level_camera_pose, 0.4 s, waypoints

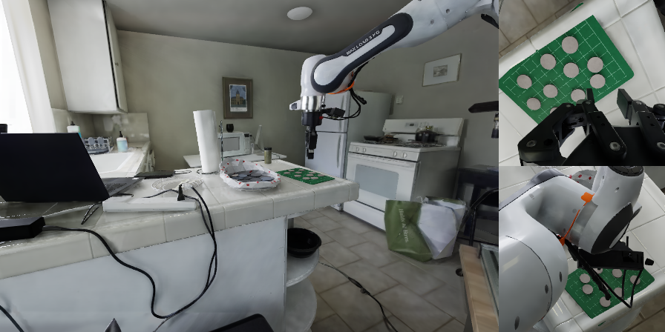R 234 136 809, 1 100 4, -15 4 -99, 36. Camera 237, 0 21 98, 100 2 0
R558534452501600504485504401036

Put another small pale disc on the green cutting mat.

R552533449500600500483500401036
